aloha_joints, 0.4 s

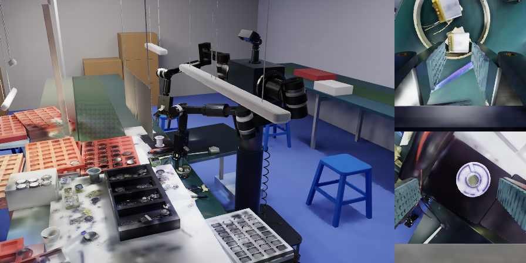R joints -5 6 -106 92 73 -17, 420 -420 142, 17 14 -98, 61 -79 0, 82. L joints 16 112 -32 104 -74 -6, 424 -54 32, 8 -9 -99, 77 64 0, 30. Camera 942 1677 896, -32 -88 -34, -94 34 0
[0.271, 1.954, -0.563, 1.808, -1.295, -0.098, 0.36, -0.095, 0.100, -1.849, 1.597, 1.267, -0.296, 0.98]

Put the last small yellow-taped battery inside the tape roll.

[0.185, 1.865, -0.728, 1.759, -1.356, -0.202, 0.54, -0.095, 0.100, -1.849, 1.597, 1.267, -0.296, 1.00]
